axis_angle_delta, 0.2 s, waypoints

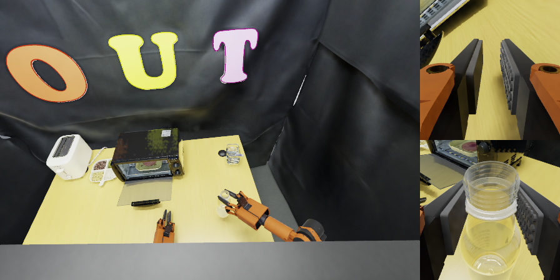R 386 -65 251, 65 63 -42, 70 -71 0, 33. L 388 213 37, 93 10 -36, -12 -83 -54, 14. Base. Camera 56 0 982, 66 -1 -75, -1 -100 0

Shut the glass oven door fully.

right position: 0.0 0.0 0.0; rotation: -0.67 -0.66 -0.34 0.2; gripper: 3.1
left position: 2.5 0.3 -1.4; rotation: 0.53 0.85 -0.05 2.3; gripper: 1.6
base: 0.0 0.0 0.0
